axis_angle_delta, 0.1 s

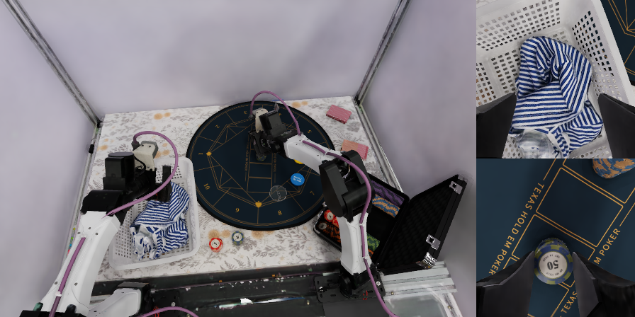R 496 -105 57, 62 25 -74, 37 -93 -1, 41. L 306 245 185, 67 -22 -71, -28 -96 3, 88. Camera -101 15 930, 54 -3 -84, -9 -100 -2

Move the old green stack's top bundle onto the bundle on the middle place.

right gripper: 6.0
left position: 0.0 0.0 0.0; rotation: -0.12 -0.94 0.33 0.1; gripper: 8.8
